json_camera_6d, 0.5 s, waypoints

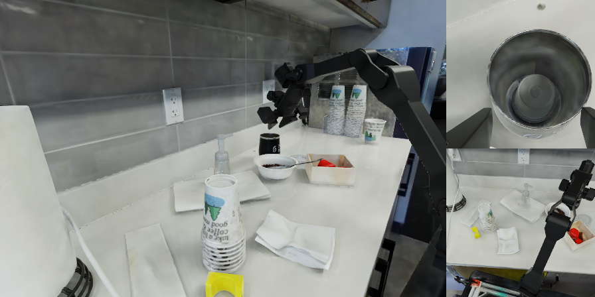R 200 -85 896, -22 58 78, 92 -15 37, 46. Camera 367, -4 -95 -31
{"arm": {"position": [0.200, -0.085, 0.896], "rotation": [-0.334, -0.800, 0.498, 0.917, -0.152, 0.370], "gripper": 0.046}}

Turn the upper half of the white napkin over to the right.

{"arm": {"position": [0.199, -0.044, 0.710], "rotation": [-0.510, -0.695, 0.506, 0.815, -0.202, 0.544], "gripper": 0.046}}
